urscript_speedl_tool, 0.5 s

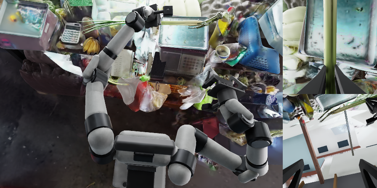R 293 614 291, 10 35 93, -93 -29 21, 89. L 98 781 664, 53 81 27, 2 31 -95, 13. Camera 1027, 1 94 33, 100 -1 0

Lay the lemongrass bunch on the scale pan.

speedl(in_tool([0.000, 0.000, 0.000, 0.00, 0.00, 0.00]), a=5) # right
rq_move(2) # right
speedl(in_tool([0.079, -0.017, 0.067, -0.01, 0.01, 0.01]), a=5) # left
rq_move(255) # left
